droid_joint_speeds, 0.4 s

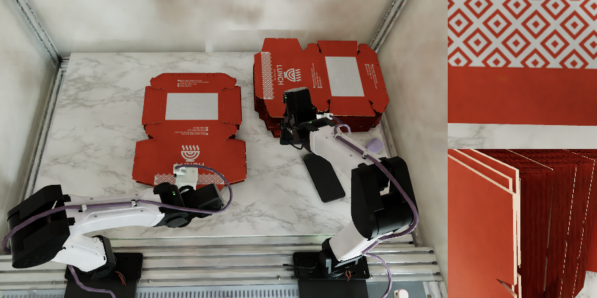R joints 18 94 58 -14 11 103, 417 -211 113, 66 -1 -75, -75 0 -66, 92. L joints -66 83 46 -40 -30 -64, 176 85 75, 52 0 -85, -1 -100 0, 93. Camera -136 0 967, 46 -1 -89, 0 -100 2

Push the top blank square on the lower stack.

[-0.04, 0.17, 0.07, 0.17, -0.04, -0.03, 0.00, 0.10, 0.03, 0.06, 0.07, 0.02, 0.09, 0.00]
